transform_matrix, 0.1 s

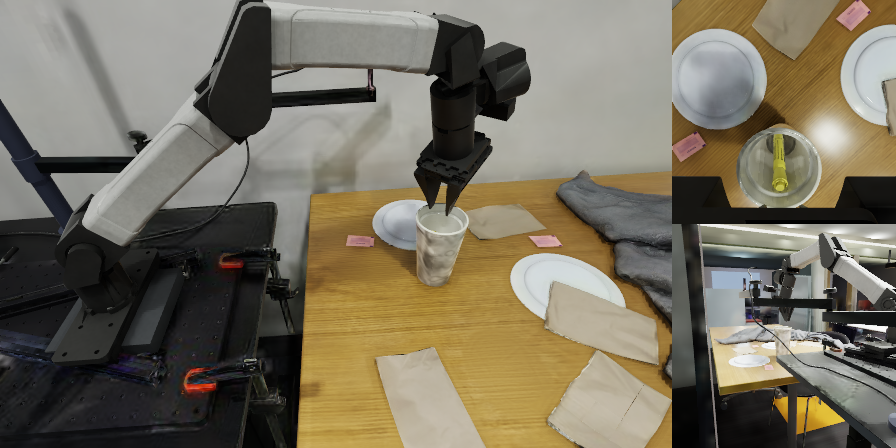R 498 118 189, 20 21 -96, 71 -71 -1, 28. Camera 328 -360 554, 0 78 -63, 100 -5 -6
matrix: 0.679 0.706 0.200 0.498 0.675 -0.708 0.207 0.118 0.288 -0.005 -0.957 0.189; gripper: 0.028

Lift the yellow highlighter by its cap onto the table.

matrix: 0.680 0.707 0.196 0.497 0.677 -0.708 0.203 0.117 0.282 -0.006 -0.959 0.187
